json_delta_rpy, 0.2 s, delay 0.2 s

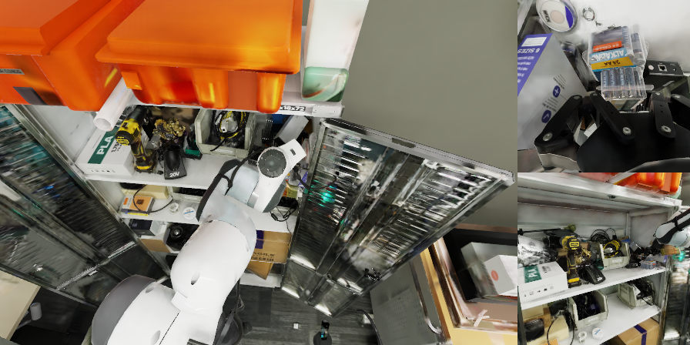R 770 -215 394, 64 -3 -77, 4 100 0, 56. Camera 153 -236 1122, 61 10 -79, 17 -99 0

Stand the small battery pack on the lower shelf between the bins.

{"arm": {"position": {"x": -3.5, "y": 1.3, "z": 11.0}, "grip": 0.17}}
